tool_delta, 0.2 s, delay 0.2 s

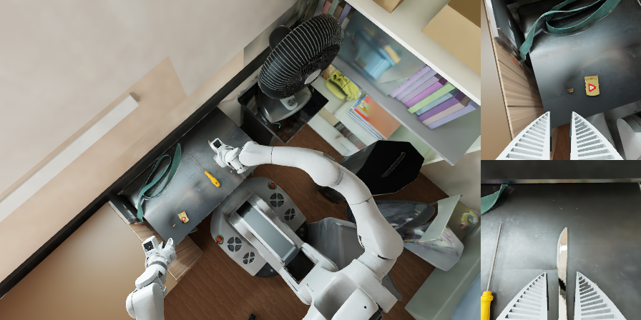R -111 1265 308, -29 91 30, 72 0 70, 39. L -324 1154 -119, -15 95 28, 89 1 45, 27. Camera 1300, 0 98 21, 100 0 0

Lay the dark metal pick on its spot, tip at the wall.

R513500477500501500503 L500500500500500500502
